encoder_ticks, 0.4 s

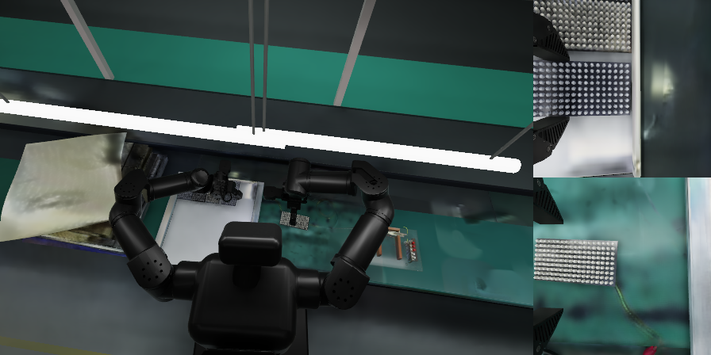R joints -105 -35 116 -114 -77 72 15, 386 -171 69, -1 -11 -99, 99 -12 1, 95. L joints -88 44 -108 -99 142 28 57, 478 138 26, 22 -2 -98, -9 -100 0, 68. Camera -147 -40 1260, 52 0 -86, 5 -100 2
856,1647,3363,752,1172,2871,2219,95,1046,2554,821,925,3658,2361,2694,68

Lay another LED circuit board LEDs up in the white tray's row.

866,1703,3371,807,1098,2859,2163,94,1057,2542,816,945,3646,2358,2680,59
